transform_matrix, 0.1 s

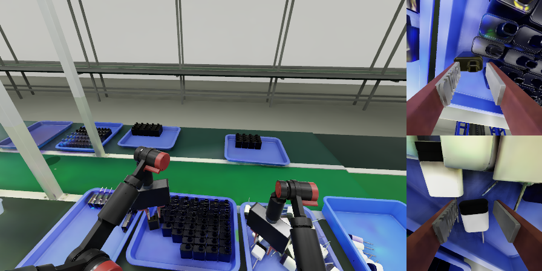R 457 -215 29, 0 0 -100, -73 -68 0, 47. L 532 201 85, -1 0 -100, 25 -97 -1, 33. Base. Camera 101 0 709, 86 2 -51, 3 -100 1
right matrix: 0.684 -0.729 -0.003 0.457 -0.729 -0.684 0.001 -0.215 -0.003 0.002 -1.000 0.029; gripper: 0.047
left matrix: 0.967 0.253 -0.012 0.532 0.253 -0.967 0.004 0.201 -0.011 -0.007 -1.000 0.085; gripper: 0.033
base: 0.000 0.000 0.000

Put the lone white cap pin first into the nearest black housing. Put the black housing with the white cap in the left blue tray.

right matrix: 0.684 -0.730 0.000 0.455 -0.730 -0.684 0.001 -0.219 -0.001 0.000 -1.000 0.029
left matrix: 0.968 0.253 -0.009 0.532 0.253 -0.968 0.003 0.201 -0.008 -0.005 -1.000 0.083; gripper: 0.032
